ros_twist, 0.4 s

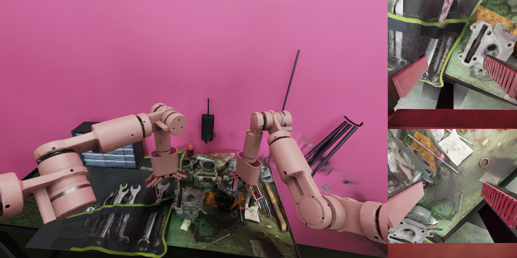R 530 -185 133, 0 0 -100, -87 -49 0, 81. L 533 96 159, 1 0 -100, 34 -94 0, 81. Base. Camera 53 -1 712, 86 0 -50, 0 -100 0

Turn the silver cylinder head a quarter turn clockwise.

right_twist: {linear: {x: 0.000, y: 0.000, z: 0.000}, angular: {x: 0.00, y: 0.00, z: 0.00}}
right_gripper: {position: 0.081}
left_twist: {linear: {x: 0.009, y: -0.005, z: -0.020}, angular: {x: 0.06, y: -0.10, z: 0.08}}
left_gripper: {position: 0.081}
cmd_vel: {linear: {x: 0.001, y: 0.000}, angular: {z: 0.000}}
